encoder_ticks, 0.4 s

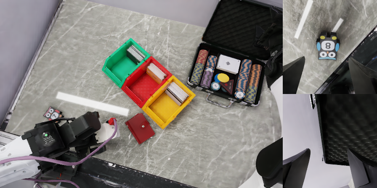R joints -4 127 103 7 -1 89, 659 -310 229, 96 -5 -28, -29 0 -96, 75. L joints -45 59 35 -49 5 14, 123 183 74, 17 -27 -95, -86 -52 0, 85. Camera 143 -4 766, 26 7 -96, 27 -96 0
2004,3496,3216,2123,2032,3064,75,1531,2715,2446,1491,2102,2207,85

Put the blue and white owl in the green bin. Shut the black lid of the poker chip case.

1999,3500,3245,2125,2042,3073,75,1527,2716,2443,1495,2110,2218,85
